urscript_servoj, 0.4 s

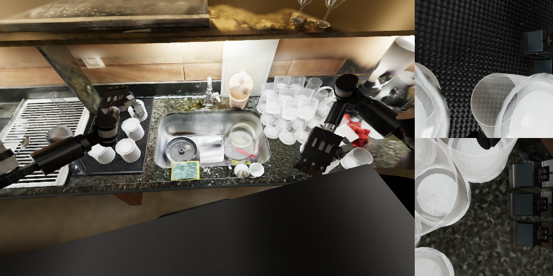R joints 113 -19 -112 -69 -59 -122 67, 245 -563 48, 21 -37 -90, 5 -92 39, 34, tips -112 -66 130, -103 -104 130, -79 -122 129, -56 -142 123. L joints -138 -66 -15 52 44 -47 68, 728 187 66, -9 -13 -99, 82 56 -15, 56, tips -109 53 139, -133 141 129, -96 146 131, -66 157 127. Torso joints 120. Base. Head -14 57. Camera 40 -17 767, 53 -13 -84, -24 -97 0
servoj([1.9767, -0.3273, -1.9552, -1.1972, -1.0361, -2.1378, 1.1777]) # right
rq_move(180) # right
set_thumb([-0.112, -0.066, 0.130]) # right
set_index([-0.103, -0.104, 0.130]) # right
set_middle([-0.079, -0.122, 0.129]) # right
set_ring([-0.056, -0.142, 0.123]) # right
servoj([-2.4146, -1.1486, -0.2663, 0.9076, 0.7736, -0.8147, 1.1924]) # left
rq_move(129) # left
set_thumb([-0.109, 0.053, 0.139]) # left
set_index([-0.133, 0.141, 0.129]) # left
set_middle([-0.096, 0.146, 0.131]) # left
set_ring([-0.066, 0.157, 0.127]) # left
set_torso([0.120])
set_base([0.000, 0.000, 0.0000])
set_head([-0.2478, 0.9998])

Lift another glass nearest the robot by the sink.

servoj([1.9839, -0.3508, -1.9772, -1.1588, -1.0724, -2.1338, 1.1371]) # right
rq_move(185) # right
set_middle([-0.079, -0.123, 0.129]) # right
rq_move(134) # left
set_head([-0.2475, 0.9982])
